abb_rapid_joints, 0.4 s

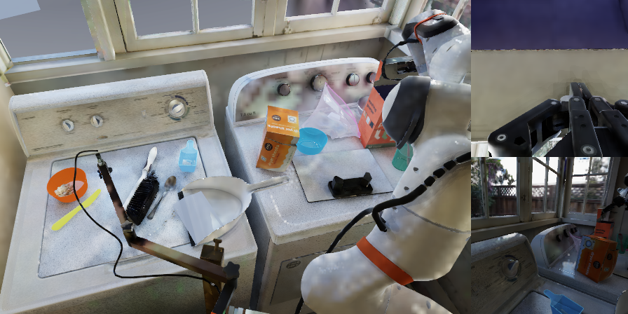R joints -19 29 4 -87 47 148 -70, 816 -181 280, 69 23 -69, -32 95 0, 0. Camera -222 207 869, 67 11 -73, 17 -98 2
MoveAbsJ [-19.0,29.1,3.6,-86.7,47.0,148.4,-69.5], vmax, fine, tool0;
g_MoveTo 0.0;

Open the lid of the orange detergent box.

MoveAbsJ [-18.0,33.1,2.5,-80.7,44.2,145.8,-66.3], vmax, fine, tool0;
g_MoveTo 0.1;
